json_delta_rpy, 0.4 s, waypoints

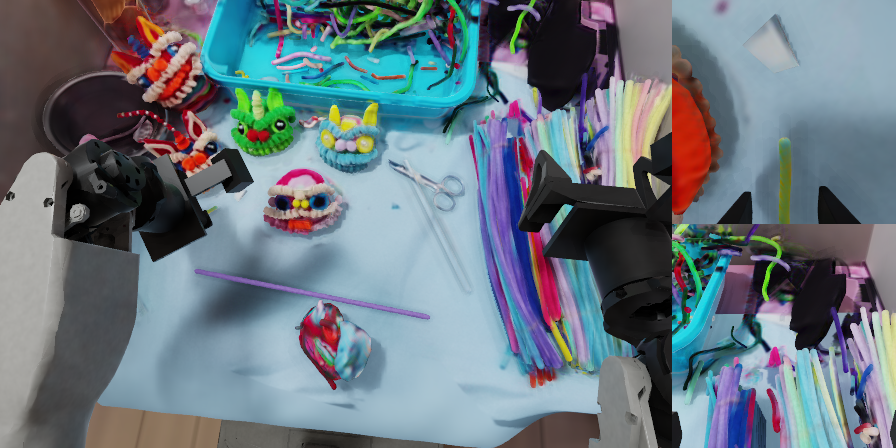R 448 -253 153, 93 -1 -36, -2 -100 -1, 89. L 412 184 17, 24 -1 -97, -83 -53 -20, 29. Camera 253 -38 510, 31 6 -95, 9 -100 -4

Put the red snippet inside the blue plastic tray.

{"right": {"position": {"x": 1.2, "y": 0.0, "z": 2.0}}, "left": {"position": {"x": 19.2, "y": -25.5, "z": 40.5}, "rotation": {"roll": 1.6, "pitch": -1.5, "yaw": -6.2}}}
